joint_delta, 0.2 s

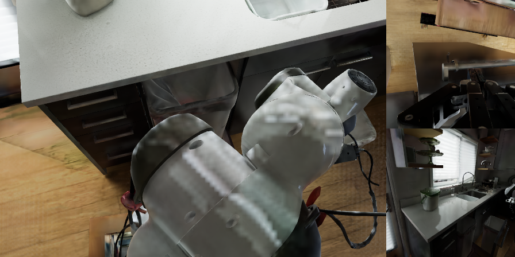R joints -38 -9 -18 -148 1 123 -66, 209 -288 8, -12 26 -96, -15 95 28, 0. Camera -47 -1 855, 41 -5 -91, -13 -99 0

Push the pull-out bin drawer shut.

R488440495437490515511500
